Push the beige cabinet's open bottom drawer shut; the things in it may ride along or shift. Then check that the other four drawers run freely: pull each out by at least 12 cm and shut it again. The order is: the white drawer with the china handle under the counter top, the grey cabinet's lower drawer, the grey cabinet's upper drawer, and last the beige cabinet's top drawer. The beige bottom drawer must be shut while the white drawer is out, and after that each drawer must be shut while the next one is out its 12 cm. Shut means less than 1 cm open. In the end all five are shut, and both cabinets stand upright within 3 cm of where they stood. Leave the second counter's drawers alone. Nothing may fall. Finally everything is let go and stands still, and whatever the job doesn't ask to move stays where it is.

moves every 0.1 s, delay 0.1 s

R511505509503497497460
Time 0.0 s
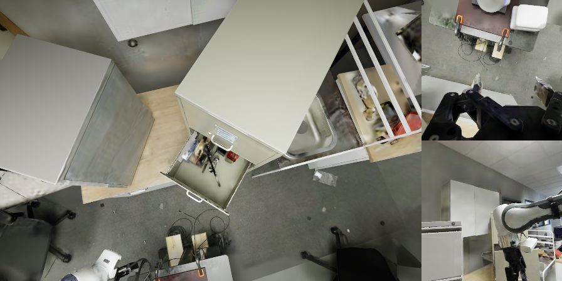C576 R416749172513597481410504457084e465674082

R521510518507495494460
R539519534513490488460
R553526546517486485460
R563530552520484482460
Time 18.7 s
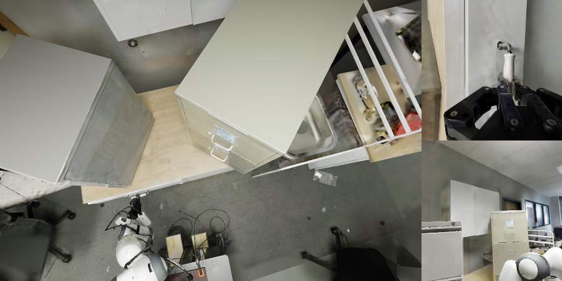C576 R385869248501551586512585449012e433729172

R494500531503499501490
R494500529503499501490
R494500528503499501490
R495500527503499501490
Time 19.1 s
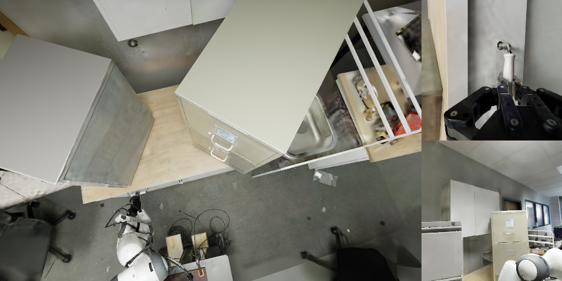C576 R385869251501551586512585449012e434731172

R495500526
R495500525
R495500525
R495500525
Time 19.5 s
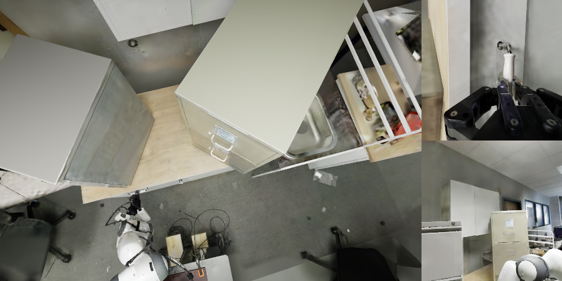C576 R384869253501551586512585449012e434732173

R495500525
R496500523
R496500522
R496500522
R496500522
R496500522
R496500522
R496500522
R496500522
R497500512502499501527
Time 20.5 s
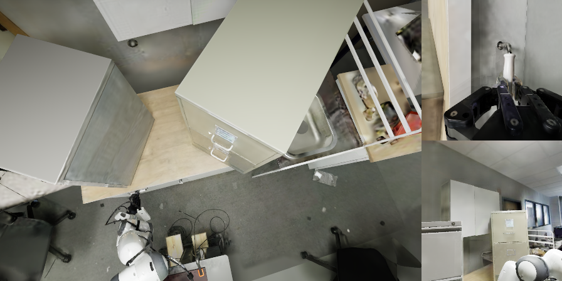C576 R384869254501551586512585449012e434732173

R499500502502499501527
R499493489502499501526
R500487476502499501517
R498470460505501501540
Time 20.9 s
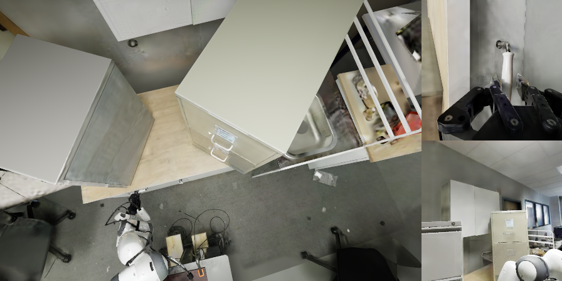C576 R383869251500551586512585449039e433730172

R497454448507503502540
R488434453508505503540
R480420462509505503534
R472410482510505503525
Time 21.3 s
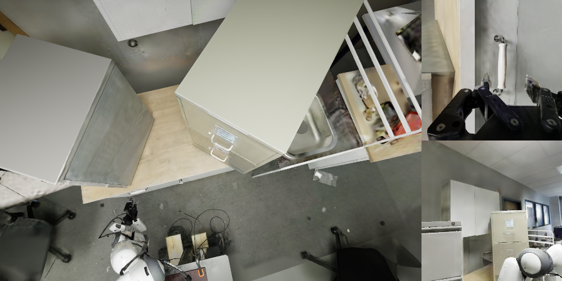C576 R379857237503548588510587452068e432720167

R468408497510505503516
R466410508510506502507
R466413512509506501500
R464416514508505501500
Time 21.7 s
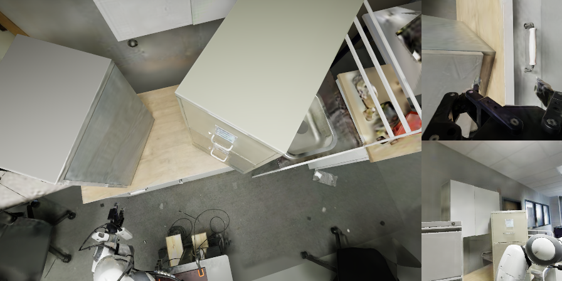C576 R367831235505541591504591459084e430707158

R462418517507505501500
R462418520507505501500
R463418522507505500500e493485480
R466418526508506501500e492489483
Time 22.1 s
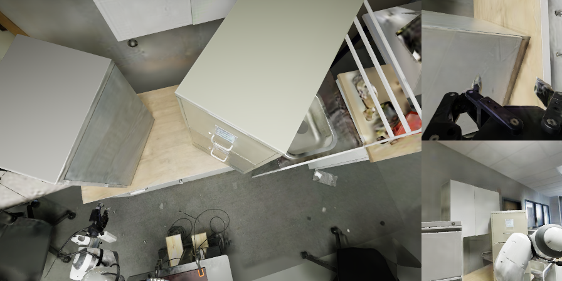C576 R354807238508536593501593463084e430699150

R469418530509508501500
R485427543509508501500
R501437555509508501500
R512461558506507500500
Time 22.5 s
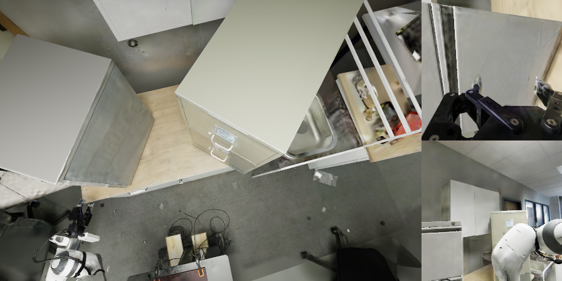C576 R346783246512529595497596471084e429696146

R518480556503505500500
R513495540501503500500
R506502528
R501504518
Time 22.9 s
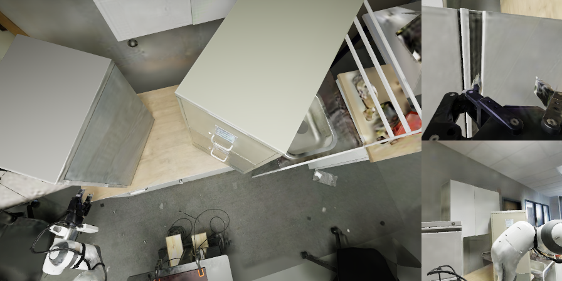C576 R351778257516527595495596474084e430696147

R498503514
R498502514
R498501514
R498501513
